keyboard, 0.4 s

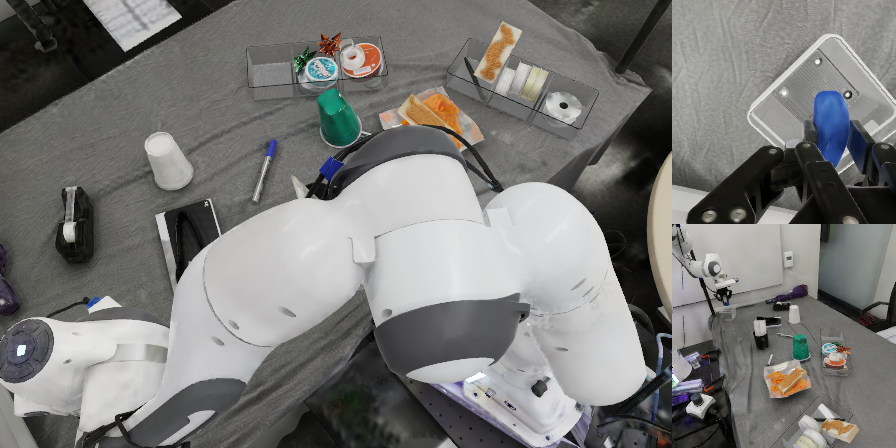R -336 920 144, 0 100 0, 80 0 -60, 26. Camera 1055, -1 89 45, 100 1 0

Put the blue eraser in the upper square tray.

> d1 f25 s1 x26
